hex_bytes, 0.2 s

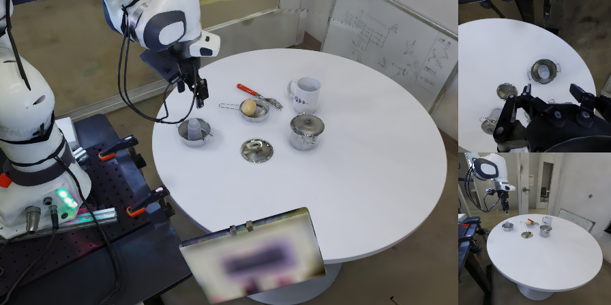R -117 706 837, -1 100 0, -63 0 78, 87. Camera 862, -1 74 67, 100 1 0

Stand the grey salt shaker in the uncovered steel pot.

done
